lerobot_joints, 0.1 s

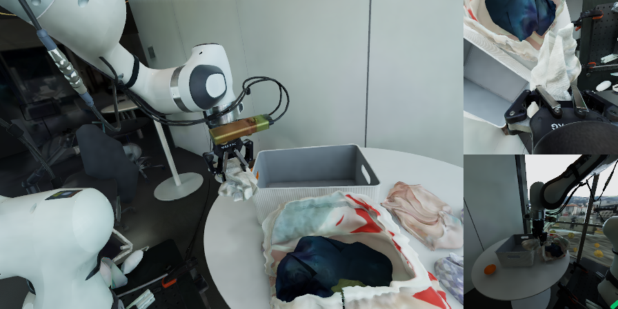R joints 68 -22 -49 -146 -21 129 -50, 405 137 239, 0 0 -100, -99 10 0, 59. Camera 188 -392 556, 36 85 -40, 87 -46 -20
{"j1.pos": 67.7, "j2.pos": -21.7, "j3.pos": -49.1, "j4.pos": -145.8, "j5.pos": -21.0, "j6.pos": 129.4, "j7.pos": -50.2, "grip.pos": 67}

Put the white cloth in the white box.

{"j1.pos": 75.6, "j2.pos": -14.3, "j3.pos": -58.2, "j4.pos": -138.9, "j5.pos": -15.8, "j6.pos": 130.2, "j7.pos": -64.6, "grip.pos": 23}
